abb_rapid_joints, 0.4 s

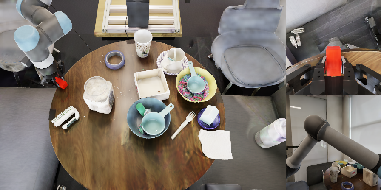R joints -219 -48 79 -122 -90 78, 644 -348 29, 0 0 -100, -89 45 0, 27. Camera 1110 33 815, -45 0 -89, -1 100 1
MoveAbsJ [-219.0,-47.7,79.4,-121.7,-89.9,78.0], vmax, fine, tool0;
g_MoveTo 26.8;

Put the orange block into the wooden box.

MoveAbsJ [-218.9,-47.6,79.0,-121.2,-89.9,78.0], vmax, fine, tool0;
g_MoveTo 0.3;
